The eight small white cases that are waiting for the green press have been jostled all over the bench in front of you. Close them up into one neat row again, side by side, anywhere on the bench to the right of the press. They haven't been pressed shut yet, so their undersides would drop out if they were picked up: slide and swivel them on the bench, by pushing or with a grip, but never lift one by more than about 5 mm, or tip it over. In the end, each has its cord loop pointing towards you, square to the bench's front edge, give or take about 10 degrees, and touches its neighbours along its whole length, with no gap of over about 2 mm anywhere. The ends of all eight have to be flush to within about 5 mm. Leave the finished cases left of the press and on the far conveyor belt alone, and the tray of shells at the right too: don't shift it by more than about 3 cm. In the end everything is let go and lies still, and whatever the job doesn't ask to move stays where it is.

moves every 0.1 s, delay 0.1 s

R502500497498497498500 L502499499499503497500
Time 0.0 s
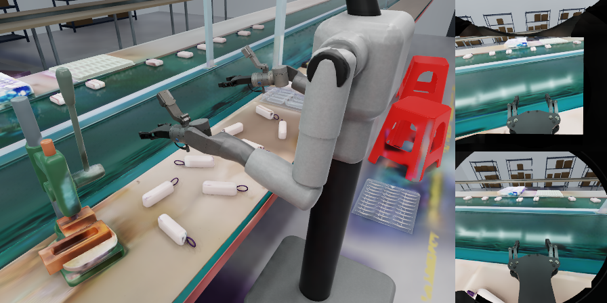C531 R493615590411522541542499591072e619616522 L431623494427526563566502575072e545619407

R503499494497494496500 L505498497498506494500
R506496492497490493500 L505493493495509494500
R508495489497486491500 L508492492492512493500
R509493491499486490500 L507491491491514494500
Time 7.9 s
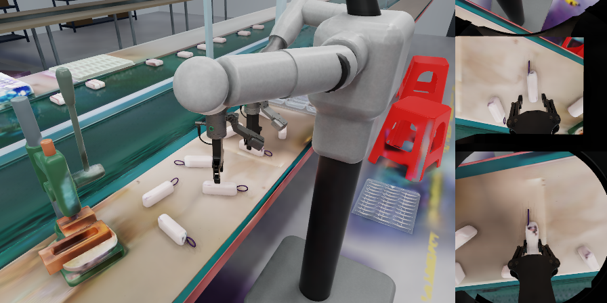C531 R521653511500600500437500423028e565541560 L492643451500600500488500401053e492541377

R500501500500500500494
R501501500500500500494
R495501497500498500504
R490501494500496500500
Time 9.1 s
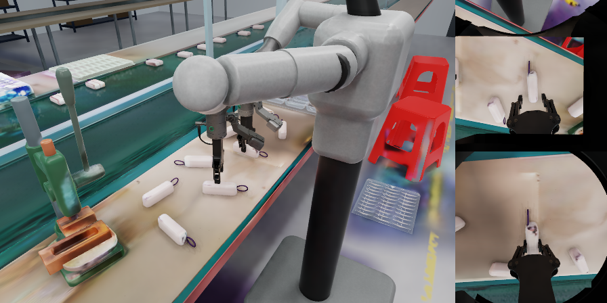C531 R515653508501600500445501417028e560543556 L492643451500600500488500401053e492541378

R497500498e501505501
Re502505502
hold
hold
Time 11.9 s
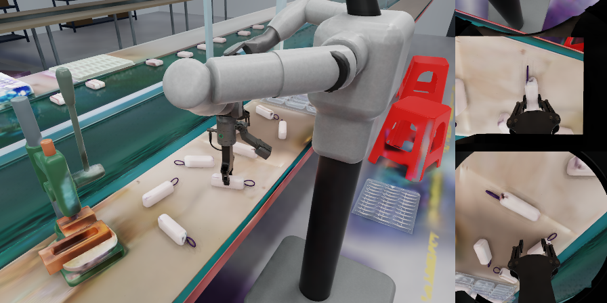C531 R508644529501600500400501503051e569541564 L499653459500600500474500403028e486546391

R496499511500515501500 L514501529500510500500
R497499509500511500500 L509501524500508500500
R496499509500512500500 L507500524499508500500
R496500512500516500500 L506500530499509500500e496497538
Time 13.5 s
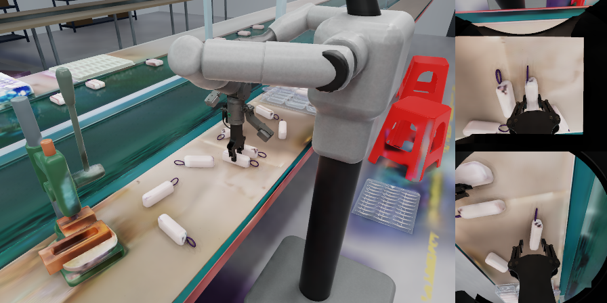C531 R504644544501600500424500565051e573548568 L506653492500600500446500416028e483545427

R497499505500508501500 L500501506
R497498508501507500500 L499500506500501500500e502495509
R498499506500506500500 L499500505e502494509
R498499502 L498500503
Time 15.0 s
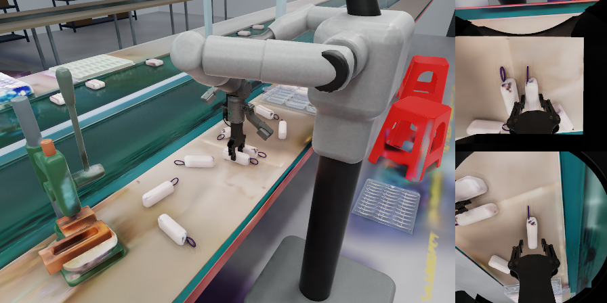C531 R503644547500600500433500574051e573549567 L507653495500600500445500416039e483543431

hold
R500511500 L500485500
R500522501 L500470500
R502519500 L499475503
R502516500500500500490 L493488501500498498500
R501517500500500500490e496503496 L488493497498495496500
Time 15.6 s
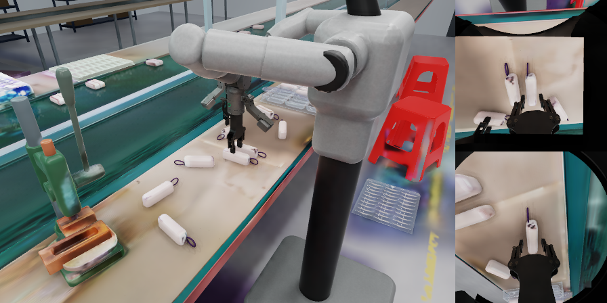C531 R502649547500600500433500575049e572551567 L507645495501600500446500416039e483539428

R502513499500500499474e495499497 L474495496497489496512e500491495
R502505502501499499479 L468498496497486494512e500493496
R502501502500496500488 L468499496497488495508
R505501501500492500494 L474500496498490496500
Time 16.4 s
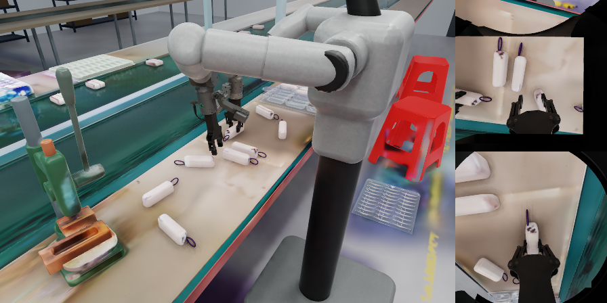C531 R505653546499600500419500558028e573548567 L489644492516599495470500405051e483538424

R514501501501482499500 L482501497499492496500e501496503
R513501500500482500500 L482499498499493497500
R513500499500482499500 L484499498499494497500
R513500499501482499500 L485501497499494497500
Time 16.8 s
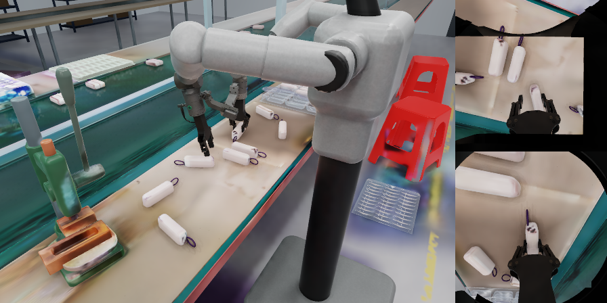C531 R510653546499600499406500534028e574544568 L482643490522597495480500402051e483538425

R512501498500481500500 L487501497499494497500
R513501498500482499500 L487501497500494497500
R513501498500482499500 L490500498500496498500
R511501496500481499500 L493500499500497498500e501498504
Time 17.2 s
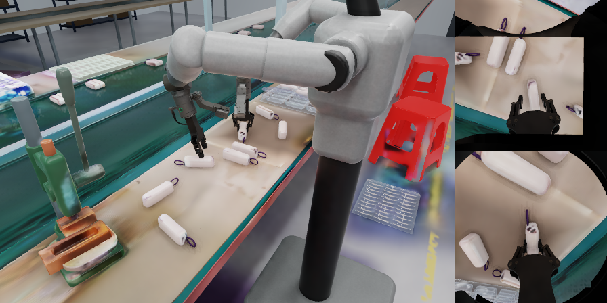C531 R514653544500600499400500507028e575541569 L477644489526596496488500401051e483540425

R511501496501482499500 L496500500e501497505
R511500495501482500500 L494500499499499500500
R510501493500481500500e504500503 L496500500500498499500
R509501493500482500500e504502503 L497500500
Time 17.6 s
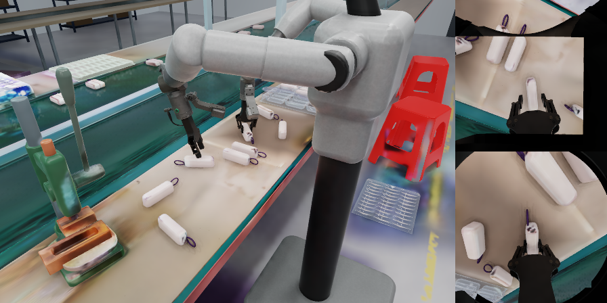C531 R517653542500600500402500479028e576538569 L475644489528596497491500400051e483539425

R509501489499482499500 L498500500
R508501488499482499500 L497500500500499499500
R506501490500482499500
R506501489500481500500
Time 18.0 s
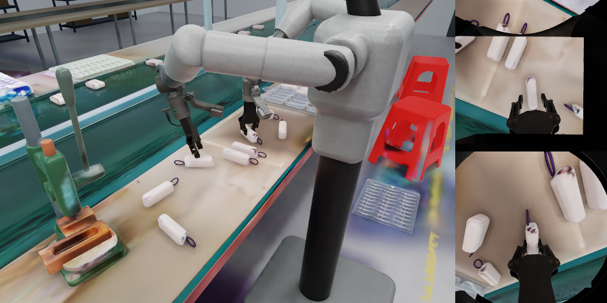C531 R520653538500600500411500454028e576538569 L474644488529596498492500400051e483540425

R505501487500481500500e500504500
R505501486500482499500e499506500
R504501482499482499500
R504501481500481500500
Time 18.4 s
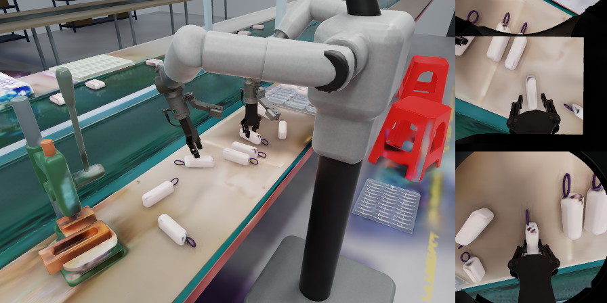C531 R521653534500600500427500431028e575539568 L474644488529596498493500400051e483540425

R502501479500486500500
R501501482500491499500
R500501485500493500500e495506497
R500501487500494500500e497506498
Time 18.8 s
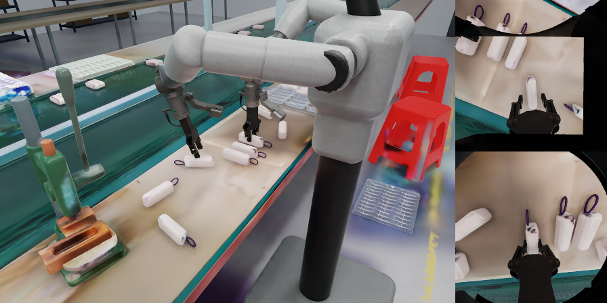C531 R521653526500600500441500419028e571538566 L474644488529596498493500400051e483540425

R502501491499497499500
R501501494
R501501494
R501501492500499500500
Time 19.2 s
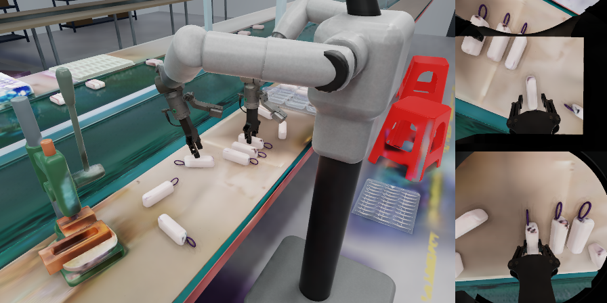C531 R521653523500600500444500417028e570540565 L474644489529596498493500400051e483540425

R501501492
R501501492500498499500
R501501494
R501501497
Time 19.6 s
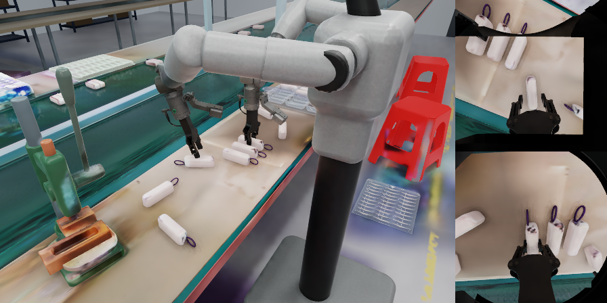C531 R521653520500600500445500416028e569540564 L474644489529596498493500400051e483540426

R502501499
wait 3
R503501498 L500511500
R504501497 L500523500
R504501498 L501525498499499500490
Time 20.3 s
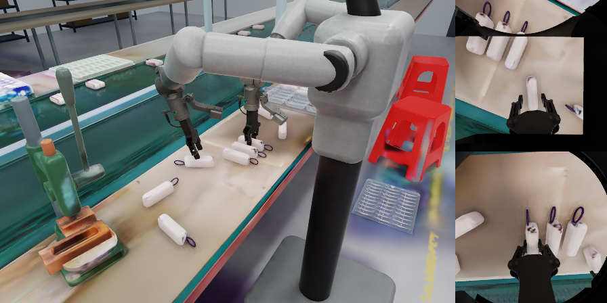C531 R521653519500600500445500416028e568540564 L474646489529596498493500400051e483541426

R502501499 L501521498499499500490
R502501500500500500514 L499511499500500500474
R502501500500500500512 L499504499500500500479
R501500501500500500508 L498501499500500500488
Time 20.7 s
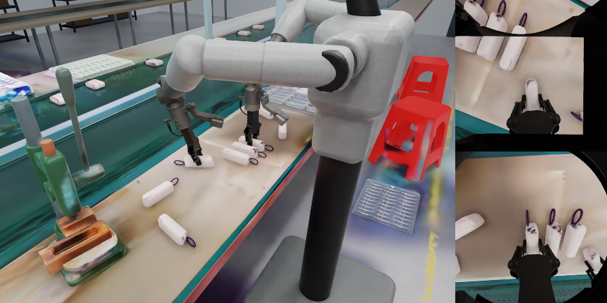C531 R522653519500600500446500416035e568540564 L474653489530595498493500400031e483546428

L499501499500500500494
L499501500500500500494
L500501500500499501494
R500485500 L500501500500496501504
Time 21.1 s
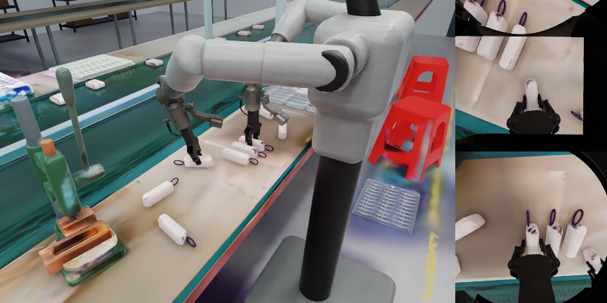C531 R522653519500600500445500416039e569540564 L474653489530595498493500400028e483546428

R499470500 L500500500500492500500
R496474500 L500500499500494499500
R500486503500503500500 L501500499500490500500
R508492505499507499500 L502500501500483500500
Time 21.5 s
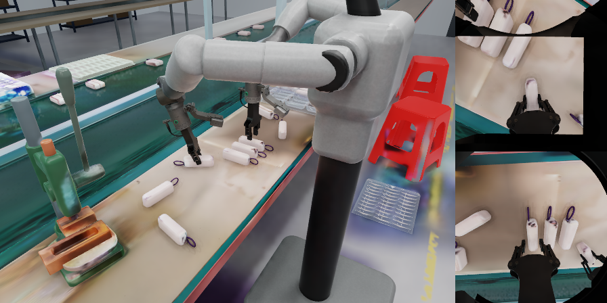C531 R522645519501600500445500417039e571536565 L474653489529596501503500400028e483545427

R511495510498512498512 L502500501500482500500
R515497513497516497512 L502500501500482500500
R515499514497516497508 L503500501500481500500e498504484
R516499513497514497500 L503500500500482499500e498505483
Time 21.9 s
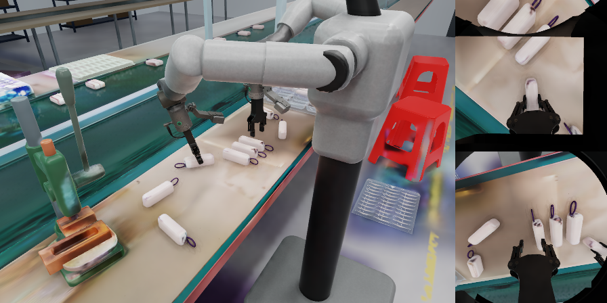C531 R527644523504600496430500428050e577535569 L474653490528596508530500405028e482545422

R515500512498514498500 L504500501501482499500
R515500511498514498500 L504500501500481500500
R515500511497513498500 L505500500500481499500
R514500511497513498500 L505500500500482499500
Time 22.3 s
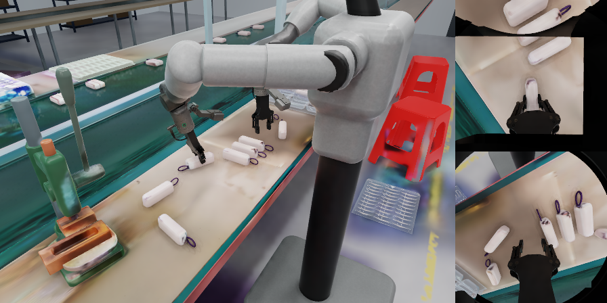C531 R533644528506599491417500444051e585536574 L475653491524596516556500417028e482546416

R513499510497512498500 L505500500500482500500
R512499510497512499500 L505500500500482500500
R511500510497512499500 L506500499500482499500
R511500509497512499500 L506500499500482500500
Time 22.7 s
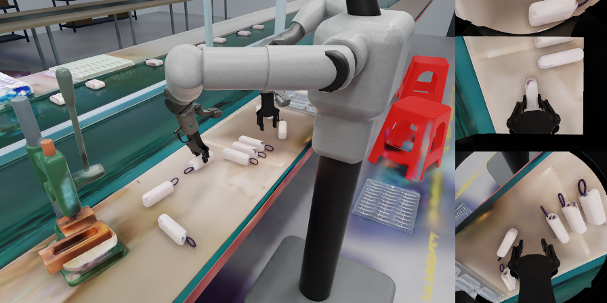C531 R539644533506599486408500460051e593537577 L476653491519596522576500436028e482546411

R511500509497511499500 L506500499500482500500e501512484
R512500509497511499500 L507500500500482499500e502514484
R511499509497511500500 L507500500501481499500
R510499508497510500500 L508500499501481500500
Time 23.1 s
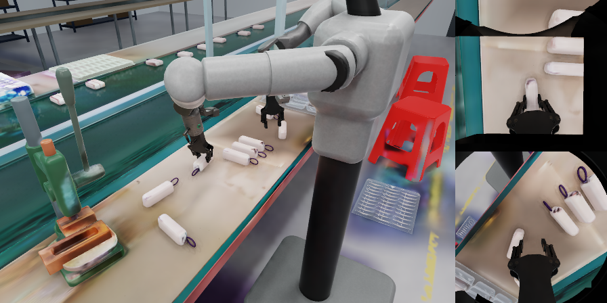C531 R544644537505598481403500475051e601537579 L478653491512596526591500460028e482550405

R509499508498509500500 L508500499500482499500
R508500507498509500500 L508500499500482499500
R508500507498509500500 L507500499500482500500
R508500507498509500500 L508500498500482500500
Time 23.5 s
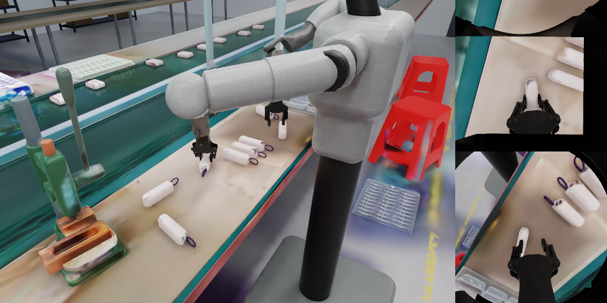C531 R548644540503597477401500489051e609538581 L480653491504596529599500487028e484556401

R508499506497509500500 L508500498501482499500
R508499506497508500500 L509500498501482499500
R507499506498507500500 L508500498500482500500
R506499506499507500500 L509500498500482500500e502506499
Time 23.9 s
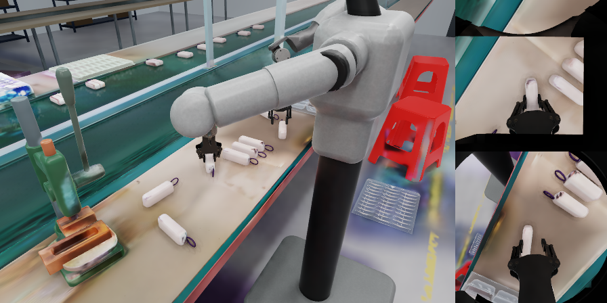C531 R551644543500596474400500501051e617539581 L482653490496596529599500515028e485563397

R505500505499506500500 L509500498500482500500e501503500
R504500504498505500500e514506499 L508500497500482500500
R503499503499504500500e512506499 L509500499501482500500
R503500503499504500500 L510500498500482500500
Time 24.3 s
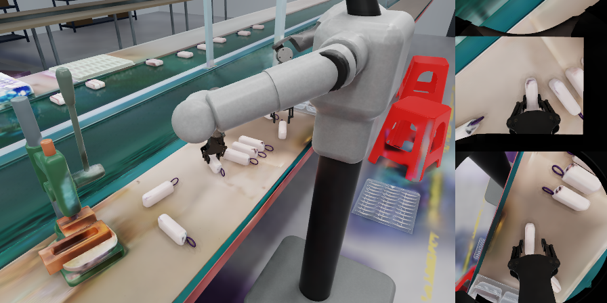C531 R553644545498596472400501509051e622540581 L485653489487596526590500543028e486566397

R502500501 L511500498500482500500
R502499501499502501500 L511500498500482500500
R501499501499502501500 L511500498500482499500
R501499501499502500500 L511500498501483499500
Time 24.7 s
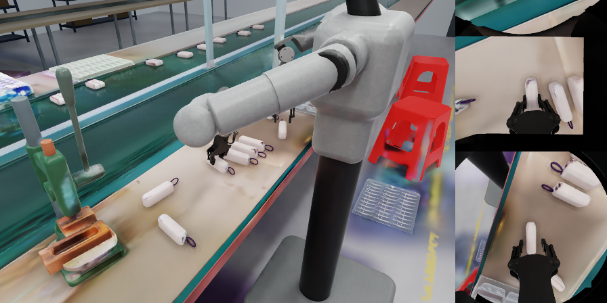C531 R554644546497596471401500512051e624541581 L488653487480596521575501567028e487569399

L513500497501486500500
L514500496500490500500
R500500501500501500500 L513500497500493499500
L510500498500495499500e497495505
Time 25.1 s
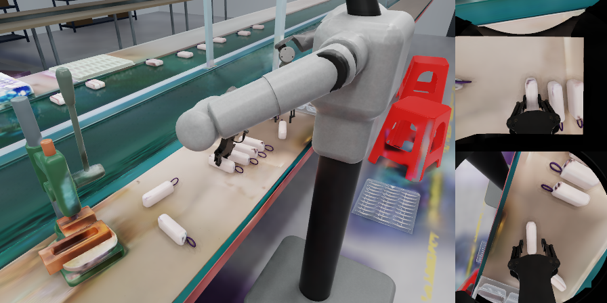C531 R555644546496596471401500513051e625541580 L492653486476596518560500580028e487572400

L509500498500497500500e496492505
L508500497500498500500
L508500497500498500500
L507500497500497500500
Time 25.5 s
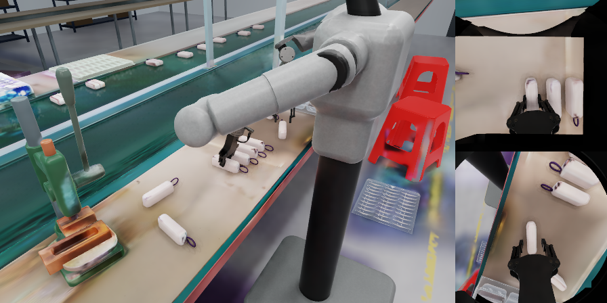C531 R555644546496596471401500514051e625541580 L496653485476596517556500583028e487570401

L505500498
L503500499e497492504
Le497492504
hold
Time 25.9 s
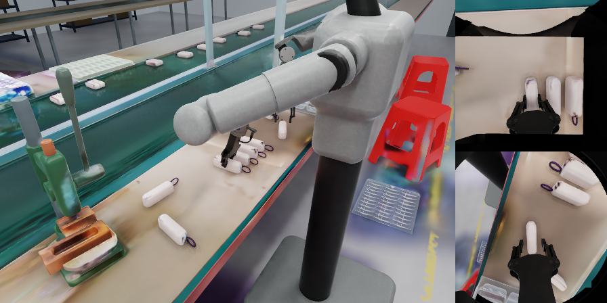C531 R555644546496596471401501514051e625541580 L497653484475596516554500584028e486570402

hold
hold
R501511500 L501500500500501500514
R501523500500501500500 L500500500500500500512
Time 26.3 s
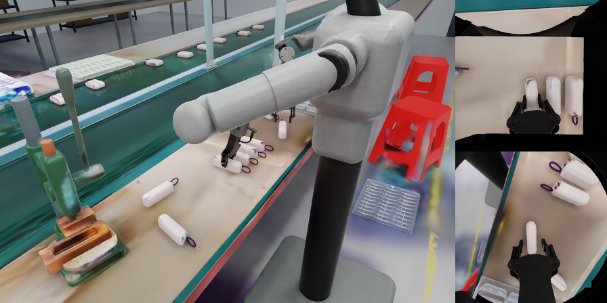C531 R554644546496596471401500514051e625542581 L497653484475596516554500584030e486569402

R503525499500501499490 L500485501500500500508
R504521498500500499490 L499469501
R502512499500499500494 L496474503e495482500
R502505499500499500479 L492487492e497482490
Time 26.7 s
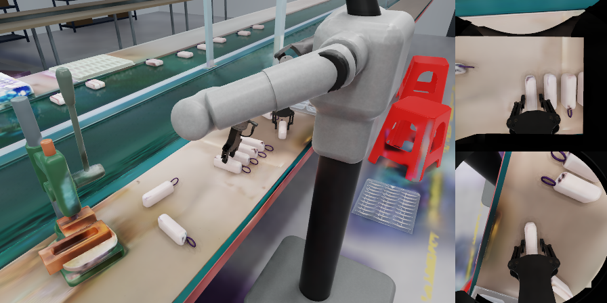C531 R555652546495596471401500516042e622544581 L498647484476596516554500584039e485566401

R501501500500499500480 L488492480500502501500
R500501498500502499487 L484495472500503500513
R498501498500506499494 L483498469500502500513
R498501497500506500494 L483500468499501501507
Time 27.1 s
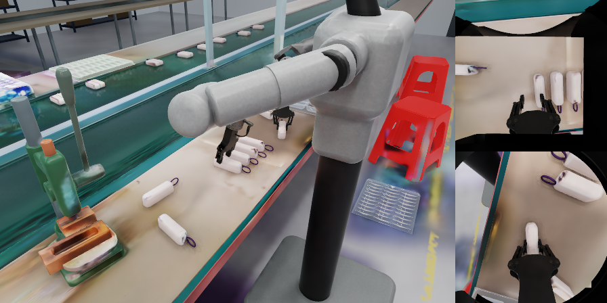C531 R554653546495596471402500518028e622544581 L494644476477596517557499582047e487560392

R496501496500509500494 L484500469500502501500
R495500495500513500504 L484499468500502500500
R496500495500511500500 L486499472499501500500
R495500495499512500500 L485499473500502501500
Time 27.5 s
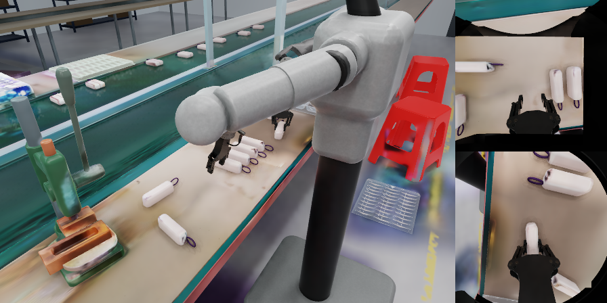C531 R552653545490596473406500534028e623545581 L488644464477596517560500580051e492556378

R493500494500514500500 L484500470500503500500
R495500495500510500500 L487500474
R495500494499511500500e504508499 L486499474500501501500
R493500495500515500500e505510499 L484499470
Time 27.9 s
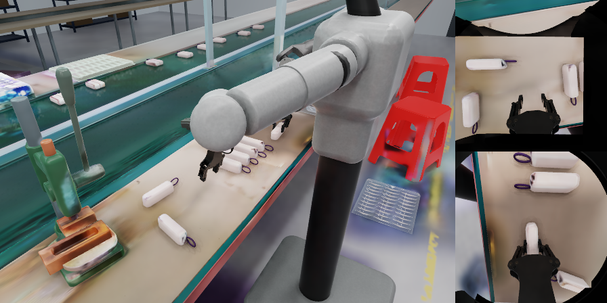C531 R550653544486596475414500550028e623546581 L483644453478596519563500578051e499553367

R495501494500511500500 L488500475499500500500
R495500494500511500500 L488500476500501500500
R493500494500516500500 L484500471500502500500
R495500494499510500500 L487500477
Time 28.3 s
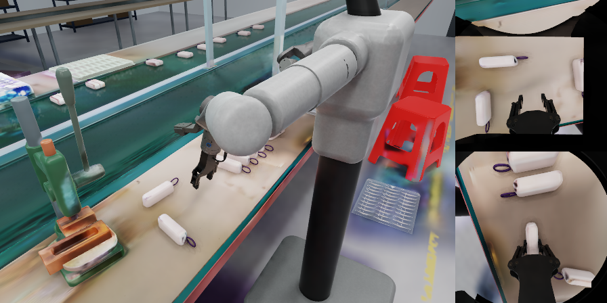C531 R547653542481596479427500568028e625549580 L478643443478596520566499575051e507550359

R495500494499509500500 L488499479500500500500
R492500494500516500500 L485499473500502501500
R491500492500518500500 L481500466499501501500
R491500491500517500500 L484500469
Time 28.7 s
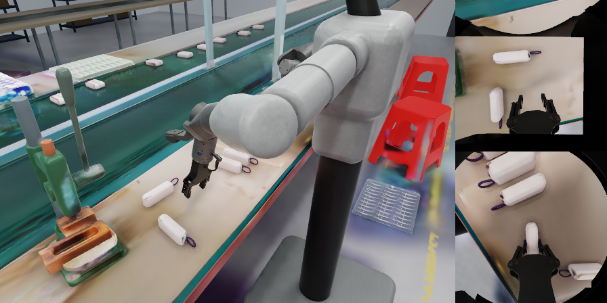C531 R544653541477596483443501582028e624552580 L473644433479596520568500574051e515548354

R491500492500517501500 L484499470500501500500
R491500491500517501500 L484499472
R492501492500517500500 L485499473499501501500
R491500491499517500500 L486499474
